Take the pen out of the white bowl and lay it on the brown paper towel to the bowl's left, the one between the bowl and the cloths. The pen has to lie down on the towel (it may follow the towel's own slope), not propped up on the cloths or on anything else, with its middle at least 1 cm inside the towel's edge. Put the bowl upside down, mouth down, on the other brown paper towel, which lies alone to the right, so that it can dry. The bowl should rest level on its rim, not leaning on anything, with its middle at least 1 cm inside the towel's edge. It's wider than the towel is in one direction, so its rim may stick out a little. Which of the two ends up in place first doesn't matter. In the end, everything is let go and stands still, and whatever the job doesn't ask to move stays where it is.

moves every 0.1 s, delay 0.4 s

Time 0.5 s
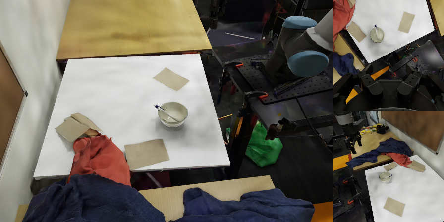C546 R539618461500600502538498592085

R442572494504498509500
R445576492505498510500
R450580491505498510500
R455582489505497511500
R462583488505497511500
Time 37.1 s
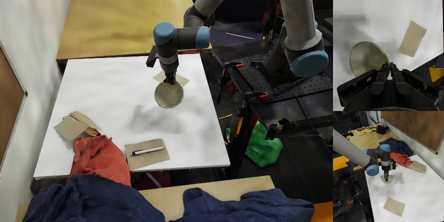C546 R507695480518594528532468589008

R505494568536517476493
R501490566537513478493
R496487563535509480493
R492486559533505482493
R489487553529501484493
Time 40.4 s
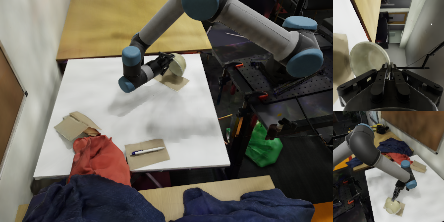C546 R507695525569497573498400498008

R495511494
R493510491
R491510488
R490510487
R489511486
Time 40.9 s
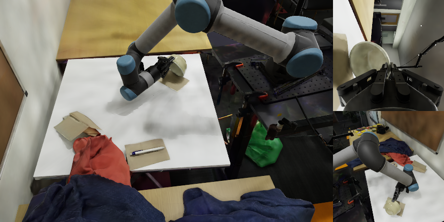C546 R507698525568490573493401492008

R489511485
R489512485
R489512486
R490511487
R492511489
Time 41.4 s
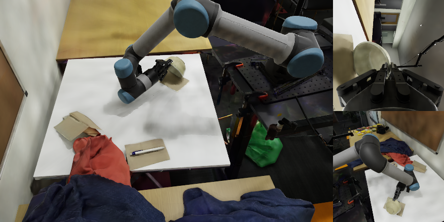C546 R504701522568489572493401492009

R494509491
R496508492
R495506491497499502517
R493505490495499504516
R493506489491499508532
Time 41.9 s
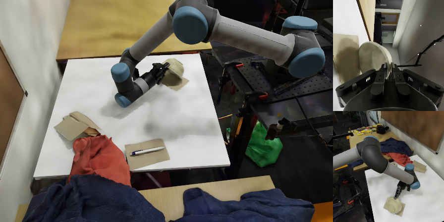C546 R501703519568489572493401492011

R493506490488500511532
R494506492484500515540
R496506494482500517532
R498508497480500519534
R500510499480499520531
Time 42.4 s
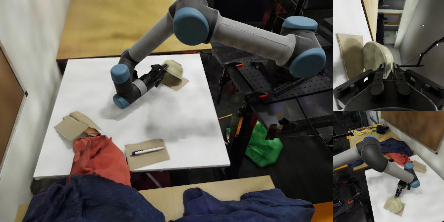C546 R499705517568494573496400496024

R502513502479499520527
R503516504479499520525
R502518503480500520512
R500520501481500519510
R499515500485500515500
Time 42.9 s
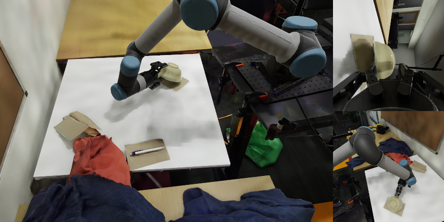C546 R499709516567522571515402516073

R498513498487500513500
R497512498488500511500
R495509495492500508500
R493506493494500506500
R491502491497500504500
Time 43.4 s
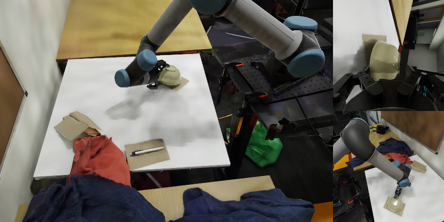C546 R499715516561547564532412534085

R489500490
R488498488
R487498486
R486497485
R486496484
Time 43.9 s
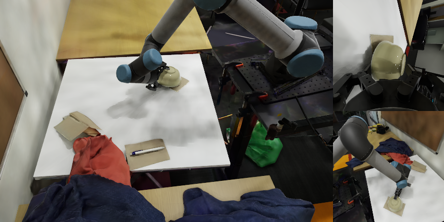C546 R498717515557555560537417540085

R487491485
R489487486
R490483487
R493484490
R494481492
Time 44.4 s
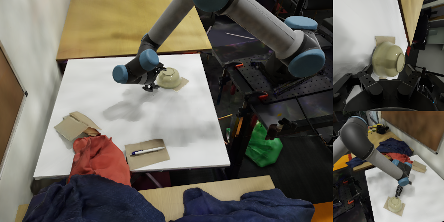C546 R494716511557556560538417541085

R495479494
R495476495
R496474495
R496473495
R496472495
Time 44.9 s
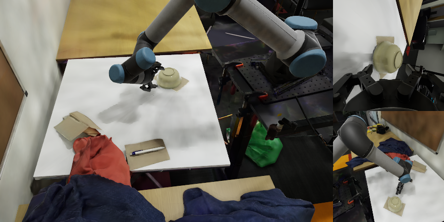C546 R492712508557555560538417541085

R496472495
R496478496
R497484497
R497489497
R498493498
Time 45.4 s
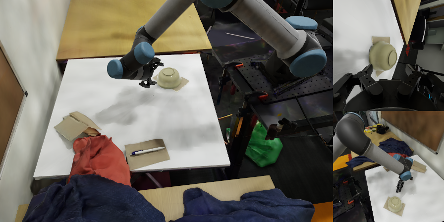C546 R491705508557555560538417541085

R498495498
R498496498
R498496498
R499497498
R499499499
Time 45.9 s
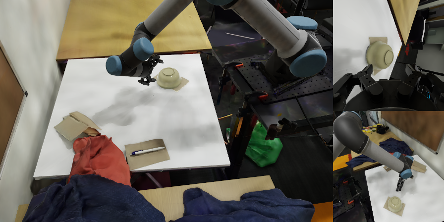C546 R491702507557555560538417541085

R500500499
hold
hold
hold
hold
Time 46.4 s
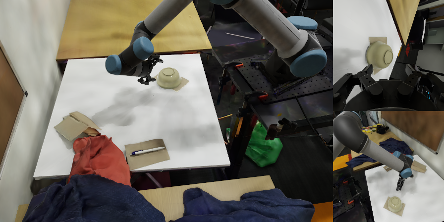C546 R490701507557556560538417541085

hold
hold
hold
hold
hold
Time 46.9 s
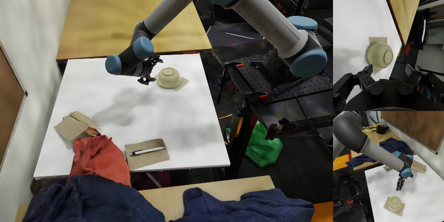C546 R490701507557556560538417541085

hold
hold
hold
hold
hold
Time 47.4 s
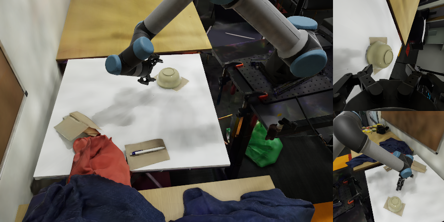C546 R490701507557556560538417541085

done
